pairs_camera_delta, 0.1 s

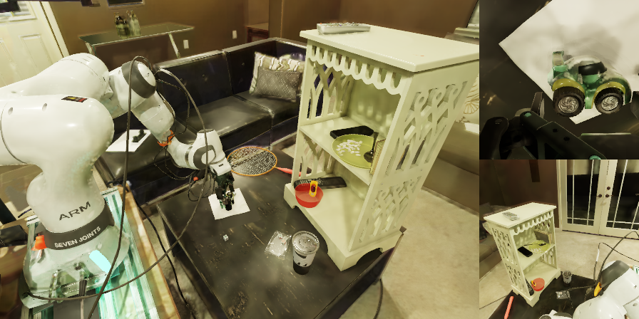R -47 178 1197, 27 86 43, 32 -50 80, 84. Camera 895, -4 -81 -58

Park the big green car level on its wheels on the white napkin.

position x=+4 y=+6 z=+7 rotation rx=+0.9 ry=+0.0 rz=-1.4 grip=-1
